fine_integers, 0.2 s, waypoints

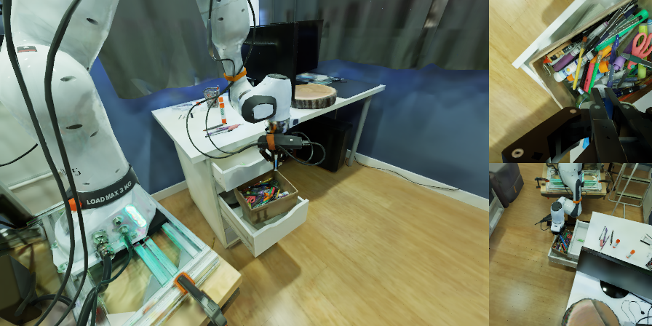R 514 -115 -44, 4 3 -100, -54 84 0, 9. Camera -40 -475 431, 59 57 -57, 66 -75 -7
51430,-11543,-4361,-8623,29681,224,915

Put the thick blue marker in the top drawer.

50706,-11165,2648,-9990,28823,549,22
